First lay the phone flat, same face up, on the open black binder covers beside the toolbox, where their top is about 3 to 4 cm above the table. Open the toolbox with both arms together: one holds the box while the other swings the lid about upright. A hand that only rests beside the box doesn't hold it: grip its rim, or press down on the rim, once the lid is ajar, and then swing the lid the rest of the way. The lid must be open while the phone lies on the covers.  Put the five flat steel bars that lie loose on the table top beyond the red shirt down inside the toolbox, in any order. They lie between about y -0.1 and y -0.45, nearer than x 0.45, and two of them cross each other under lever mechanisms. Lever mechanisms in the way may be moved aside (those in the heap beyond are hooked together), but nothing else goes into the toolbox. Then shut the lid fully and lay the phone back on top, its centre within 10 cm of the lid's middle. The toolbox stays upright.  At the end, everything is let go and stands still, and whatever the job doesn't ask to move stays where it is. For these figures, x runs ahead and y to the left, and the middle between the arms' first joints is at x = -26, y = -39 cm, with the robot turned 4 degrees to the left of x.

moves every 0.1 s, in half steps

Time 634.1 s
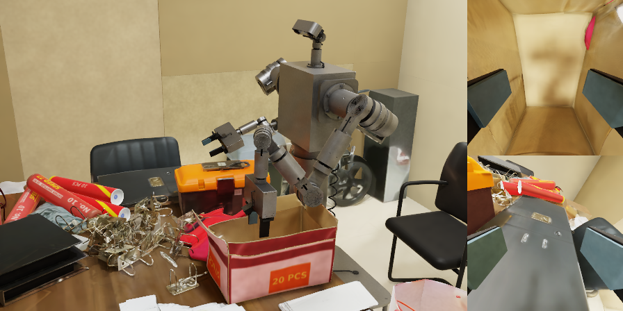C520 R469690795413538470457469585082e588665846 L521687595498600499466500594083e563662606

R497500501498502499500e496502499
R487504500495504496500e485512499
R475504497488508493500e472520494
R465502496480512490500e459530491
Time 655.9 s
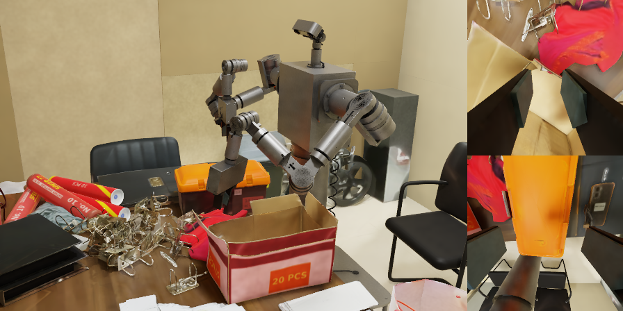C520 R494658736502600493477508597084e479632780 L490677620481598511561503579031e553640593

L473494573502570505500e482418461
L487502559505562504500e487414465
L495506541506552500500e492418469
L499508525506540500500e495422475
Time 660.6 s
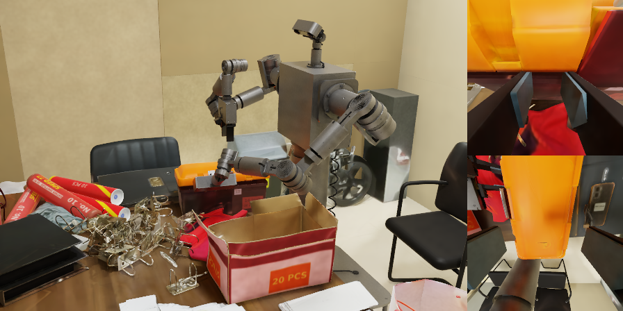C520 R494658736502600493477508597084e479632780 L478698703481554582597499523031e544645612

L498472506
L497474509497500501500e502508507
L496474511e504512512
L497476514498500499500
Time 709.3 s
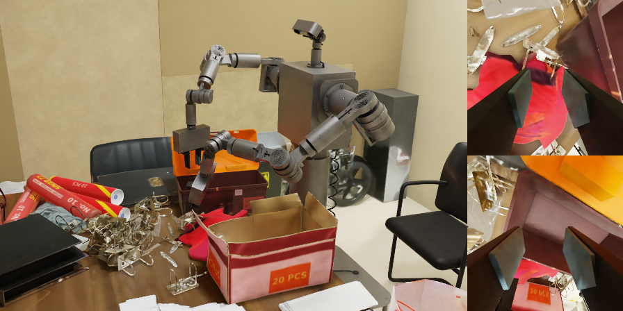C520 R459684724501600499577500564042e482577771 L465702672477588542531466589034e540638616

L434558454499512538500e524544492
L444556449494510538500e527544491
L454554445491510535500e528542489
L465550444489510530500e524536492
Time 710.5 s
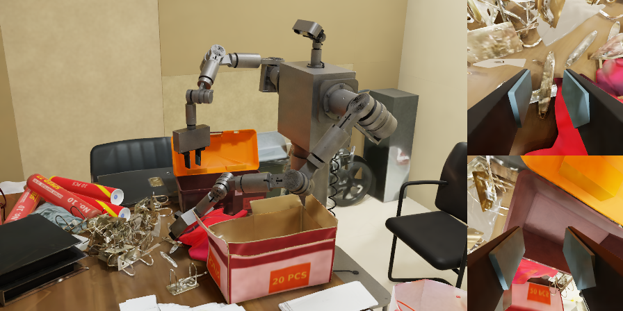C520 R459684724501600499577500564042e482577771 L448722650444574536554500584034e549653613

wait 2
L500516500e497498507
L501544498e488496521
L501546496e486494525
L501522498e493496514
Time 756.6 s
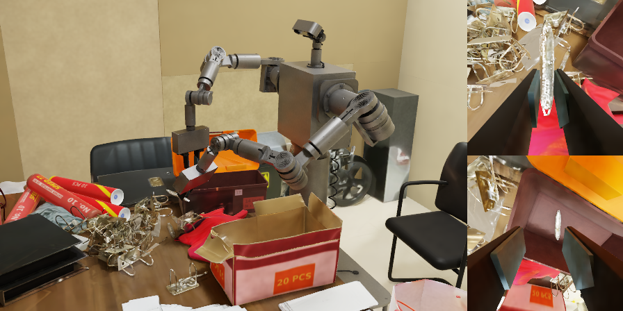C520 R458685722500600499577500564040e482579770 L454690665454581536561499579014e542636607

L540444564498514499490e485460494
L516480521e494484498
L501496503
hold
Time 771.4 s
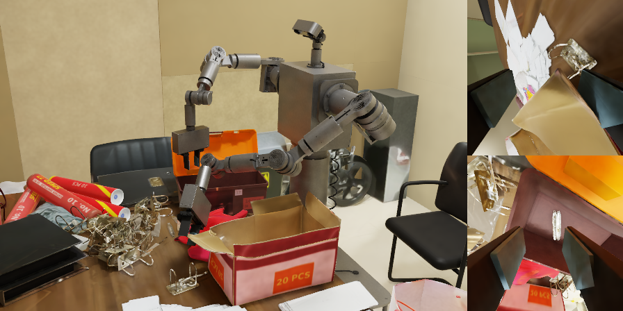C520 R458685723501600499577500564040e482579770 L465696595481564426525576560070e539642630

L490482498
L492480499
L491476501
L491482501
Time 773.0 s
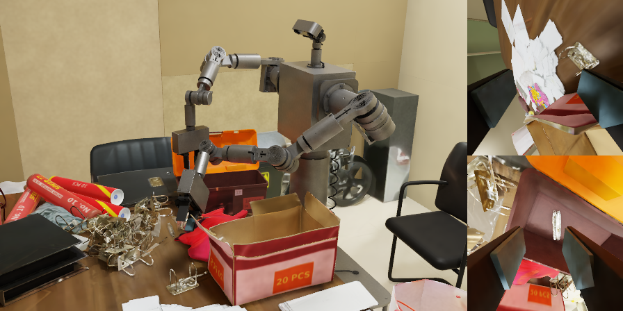C520 R458685723501600499577500564040e482579770 L463685597481564426525576559070e537638631

L486502520
L485502522
L486500520
L492498521501504503479e500500506
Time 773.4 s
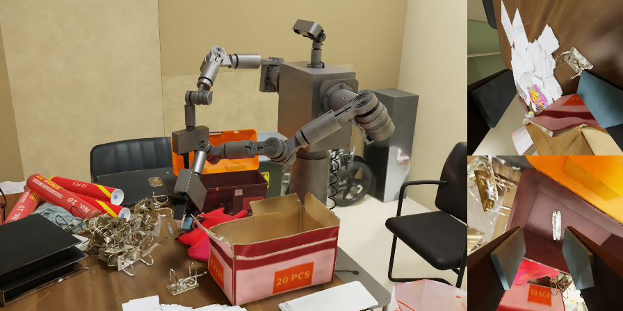C520 R458685723501600499577500564040e482579770 L460685601480564426526576559064e535634636

L498496523505504504479e505514493
L499498521506504502491
L499498519504502501500
L497498518503502503500
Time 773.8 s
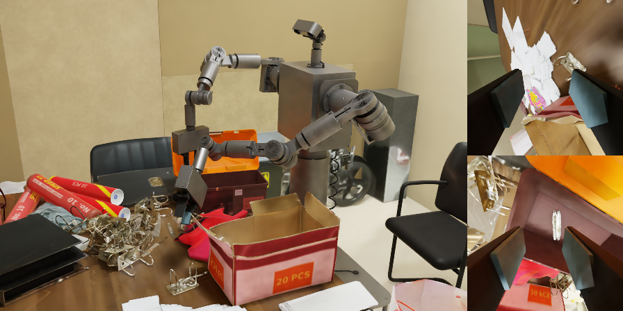C520 R458685723501600499577500564040e482579770 L460684605477566428526575561051e536636635

L498498516
L499498515504502501500
L501500509
L502500507502500501480
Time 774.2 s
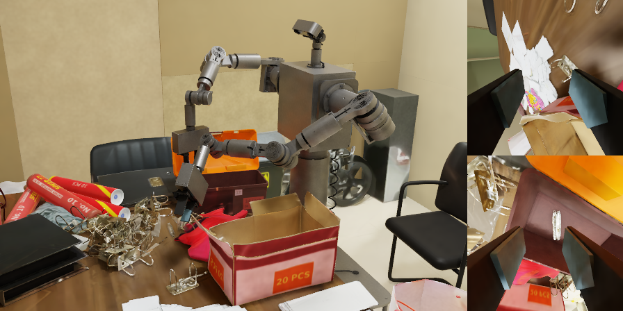C520 R458685723501600499577500564040e482579770 L460683608475567430525574562051e537637635

L501500509502500501480
L498498510501502503491
L501498509
L501500509502502501500
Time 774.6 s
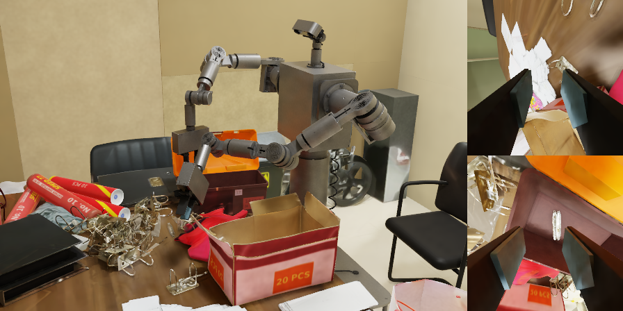C520 R458685723501600499577500564040e482579770 L460683610474568431525574563032e537638635

L499500508
L500500506
L500498506502500501500
L500498504
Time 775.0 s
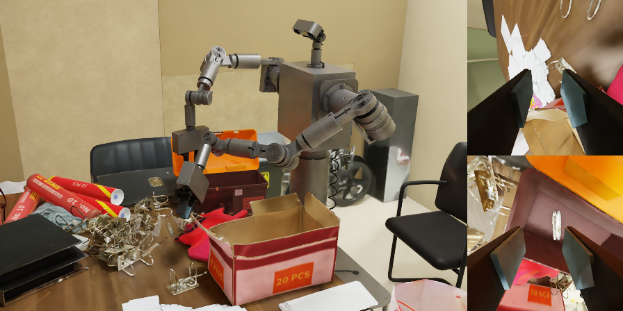C520 R458685723501600499577500564040e482579770 L460683611473568432525573563031e537638635

L500500504
L500500504502500501500
L500500504
L500500504
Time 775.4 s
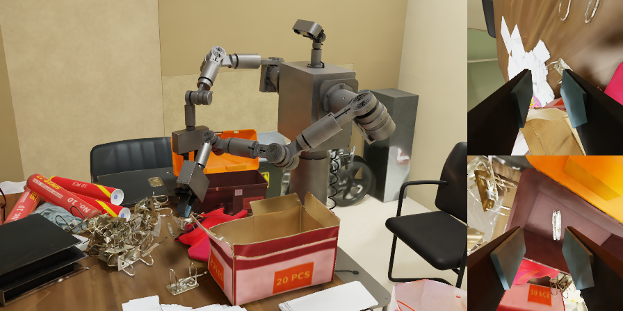C520 R458685723501600499577500564040e482579770 L460683612473568432525573564031e537639636

L500500506502502501500
L500500506
L500498504
L500500504
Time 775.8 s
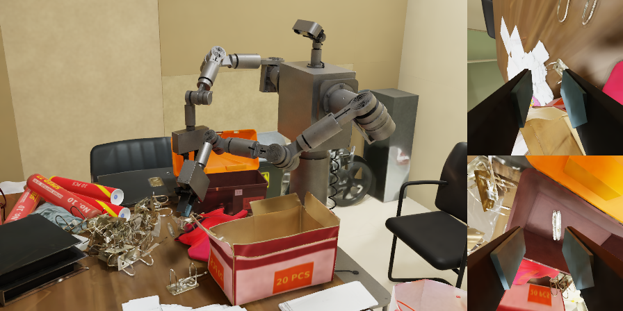C520 R458685723501600499577500564040e482579770 L460683613472569433525572564031e538639636

L500500504502502501500
L500500504
hold
hold
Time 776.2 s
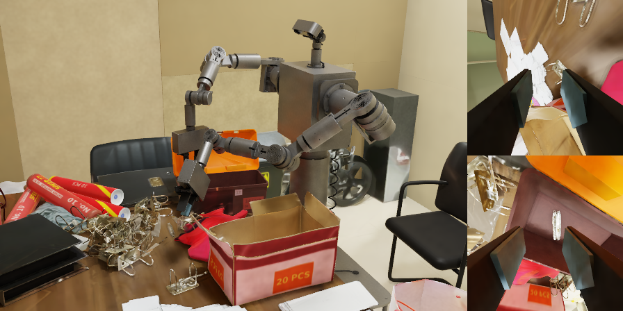C520 R458685723501600499577500564040e482579770 L460682614471569434525572565031e538640635

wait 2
L498498499501498503500e500498496
L496494500507498505500e498496482
L494490504515500506500e498492465
L497486509522502508500e497488450
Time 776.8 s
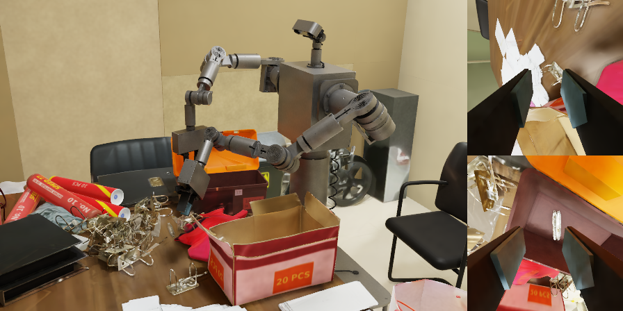C520 R458685723501600499577500564040e482579770 L460682615469574441523566571031e537638630

L501482515527504508500e500484438
L509484521526504503500e498476435
L522486527526508499500e502470430
L536486528525510496500e506470427
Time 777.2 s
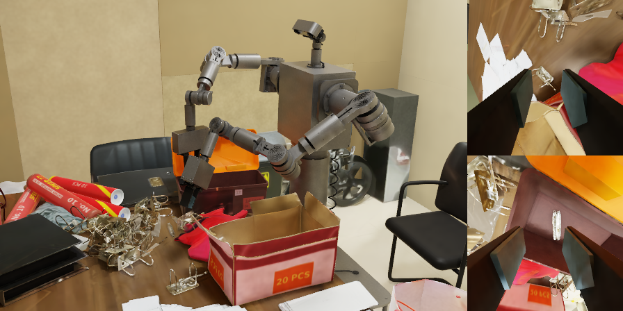C520 R458685723501600499577500564040e482579770 L463679622466585459526550582031e538634616

L552492528522510491500e509470431
L559498524518512487500e510470440
L561500520513510488500e510474450
L553500511509506488500e509480463
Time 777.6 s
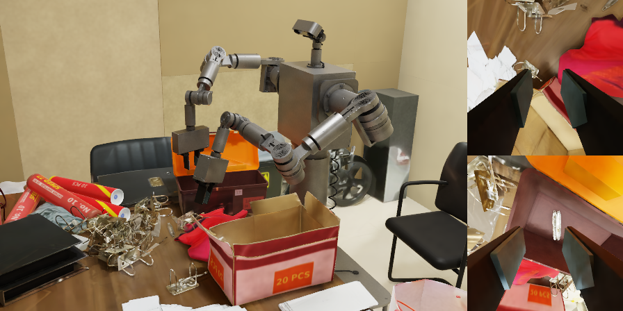C520 R458685723501600499577500564040e482579770 L475679627471592473537537585031e540628604

L532500506505504491500e506486479
L510500502e501494492
hold
hold
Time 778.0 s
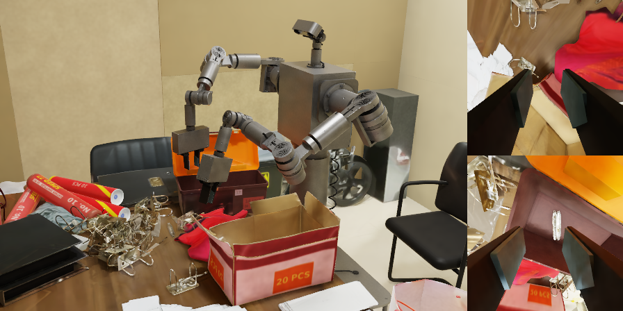C520 R458685723501600499577500564040e482579770 L478679627473593475539535586031e541627601

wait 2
L505506493503500499500e506502489
L517522478510504497500e521502461
L534536461517508494500e542500428
L549542448525510490500e561492405
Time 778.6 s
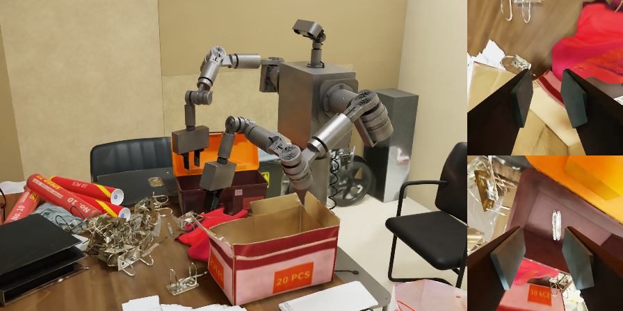C520 R458685723501600499577500564040e482579770 L482683623475595483542527587031e545627594

L561536446529508491500e575484396
L569526447530504494500e584478399
L567514457527504495500e585474414
L556504465520502499500e571474437
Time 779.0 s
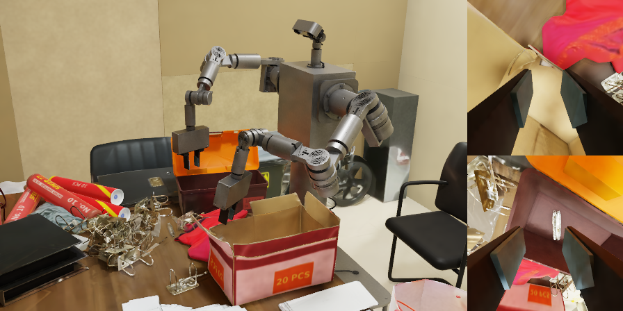C520 R458685723501600499577500564040e482579770 L496688613479597507548504588031e563623573

L536500477513498500500e547482460
L516500491e518490485
L503500497
hold
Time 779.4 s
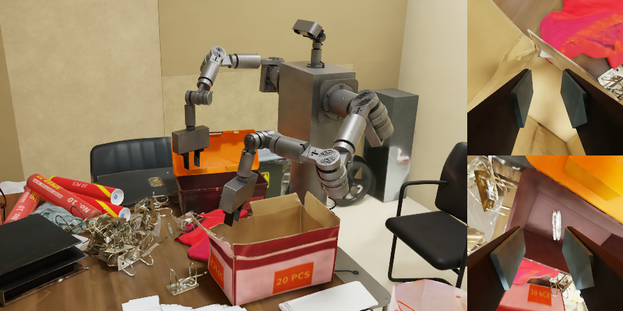C520 R458685723501600499577500564040e482579770 L499688611479597511547500588031e568622569

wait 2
L500512500
L499524502
L501528503e502546511
L501522503e503550514
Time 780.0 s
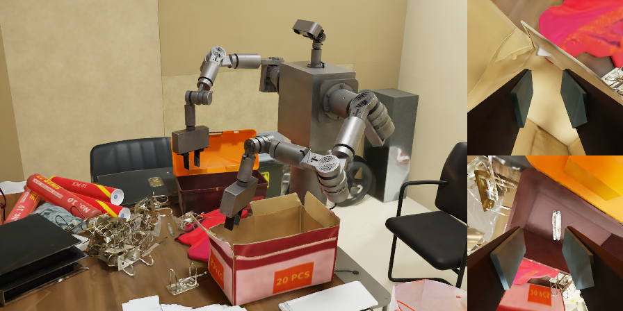C520 R458685723501600499577500564040e482579770 L500693611479597511547500588031e568627570

L500524506
L499526504
L500528504e504546518
L500518504e503550520
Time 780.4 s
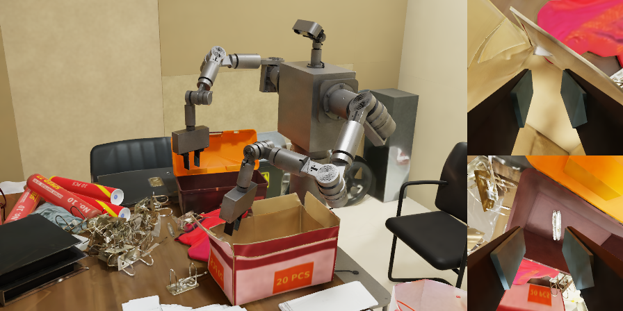C520 R458685723501600499577500564040e482579770 L500698612479597511547500588031e569635573

L500508513
L494502515
L494500517e490534526
L496500518e493542531
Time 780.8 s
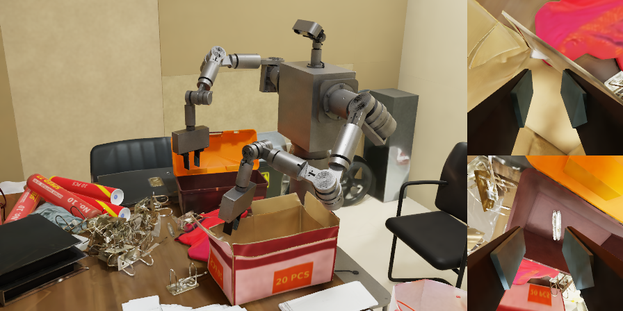C520 R458685723501600499577500564040e482579770 L499698615479597511547500588031e568640576

L496488511
L502478501
L501472492
L500482494e498512510
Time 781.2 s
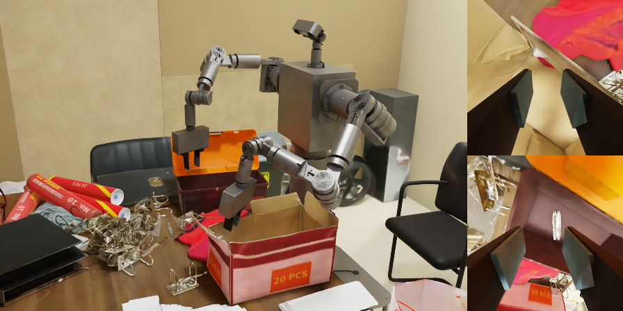C520 R458685723501600499577500564040e482579770 L499695616480597512548500588031e567641577

L498482499e494516515
L495476507
L494474504
L494472504
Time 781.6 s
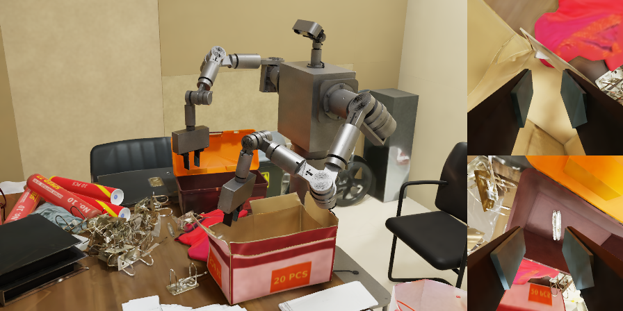C520 R458685723501600499577500564040e482579770 L498690615480597511548500588031e565641579

L496472505
L492480510
L486490514
L486492516e481506523
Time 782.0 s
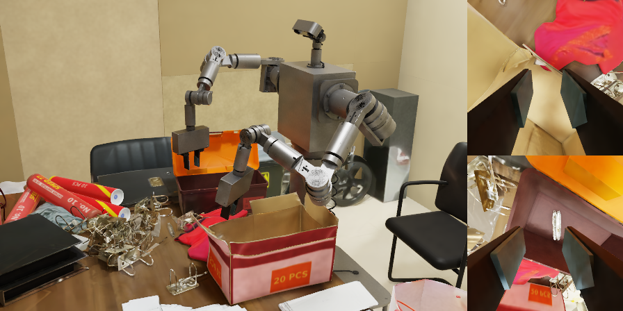C520 R458685723501600499577500564040e482579770 L496686618479597511548500588031e562639581

L488494515e483508522
L488494515
L491494512
L491494512
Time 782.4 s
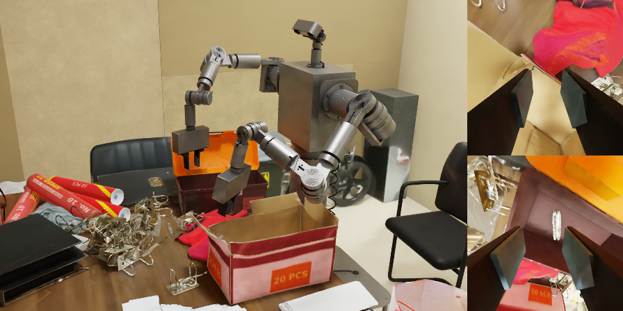C520 R458685723501600499577500564040e482579770 L494684621479597512548500588031e559640584

L492496510
L493496508
L496498505
L496500505e493508512
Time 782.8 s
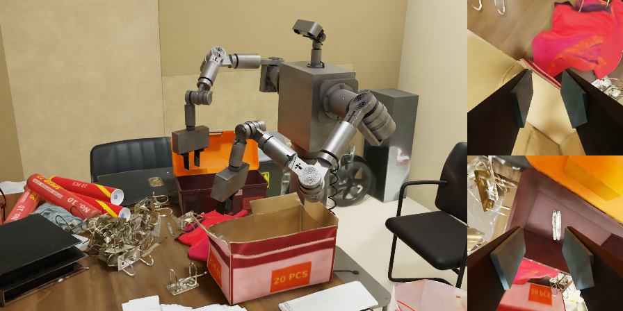C520 R458685723501600499577500564040e482579770 L493684622479597512548500588031e558639585

L493498506e493508514
L495498509
L495500507
L496500505
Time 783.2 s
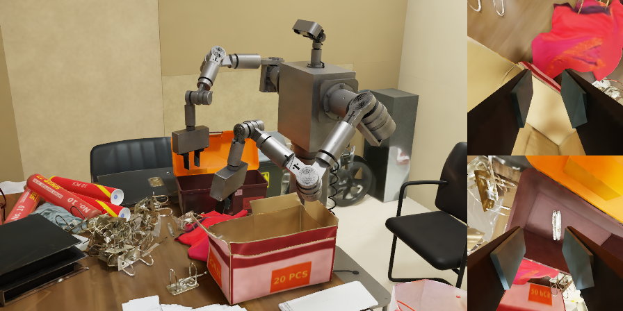C520 R458685723501600499577500564040e482579770 L492684624479597512548500588031e556640587

L496498505
L496498505
L497500503
L497500503
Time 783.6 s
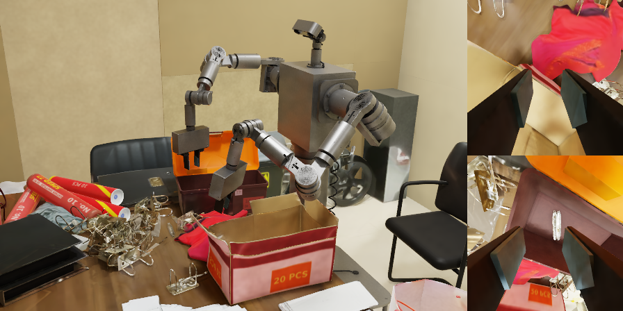C520 R458685723501600499577500564040e482579770 L491683624479597512548500588031e556640588

L497498503
L499498504
L499500504
L496500505
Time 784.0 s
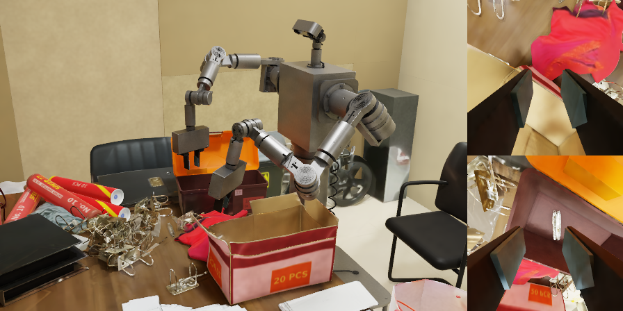C520 R458685723501600499577500564040e482579770 L490683625479597512548500588031e555640589

L496500505e496506511
L497498503e496508511
L497500503
L497500503
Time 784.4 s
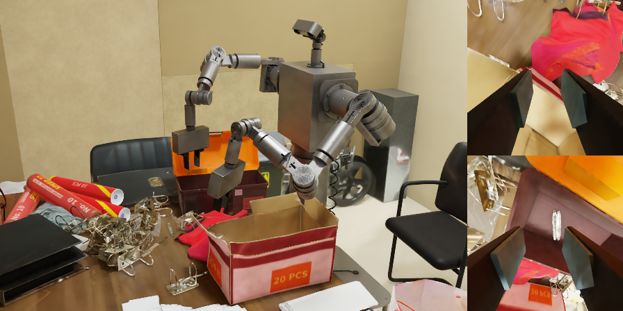C520 R458685723501600499577500564040e482579770 L490683626479597511548500588031e554641590

hold
hold
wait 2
L496504505e499500502
L485514518503500503500e498504506
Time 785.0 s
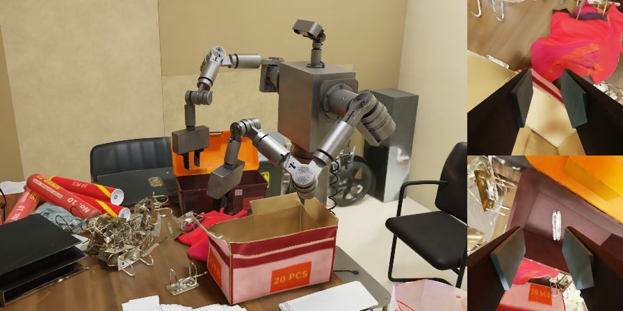C520 R458685723501600499577500564040e482579770 L488684627478597512547500588031e554641591

L470526534505500508500e498510510
L457536546508500512500e496512516
L452544555510502512500e494516521
L448550566510502514500e493518525
